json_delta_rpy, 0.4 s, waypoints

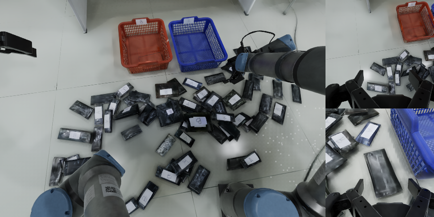R 611 -332 23, 2 64 -77, 100 -3 0, 87. L 369 368 442, 48 3 -87, 2 -100 -2, 88. Camera 75 1 753, 42 0 -91, 0 -100 1

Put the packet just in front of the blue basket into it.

{"right": {"position": {"x": -0.1, "y": 7.0, "z": -8.3}, "rotation": {"roll": 0.1, "pitch": 0.1, "yaw": 0.0}, "grip": 0.54}}
